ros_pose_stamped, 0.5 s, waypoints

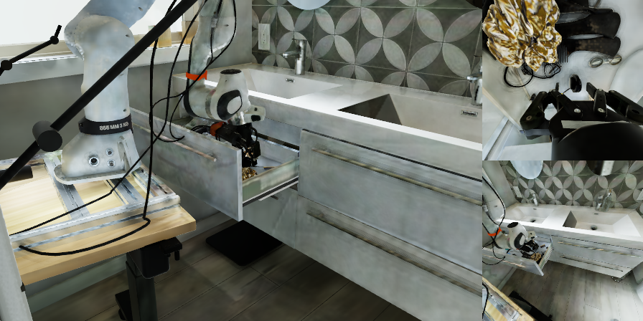R 483 74 -222, 23 5 -97, -11 99 3, 70. Camera -222 -1032 330, 48 79 -39, 85 -52 -1
pose: {position: {x: 0.4830, y: 0.0739, z: -0.2222}, orientation: {x: -0.055, y: 0.992, z: 0.019, w: 0.116}}
gripper: {position: 0.0699}

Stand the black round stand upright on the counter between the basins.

pose: {position: {x: 0.4884, y: 0.0449, z: -0.2247}, orientation: {x: -0.055, y: 0.991, z: 0.007, w: 0.118}}
gripper: {position: 0.0704}
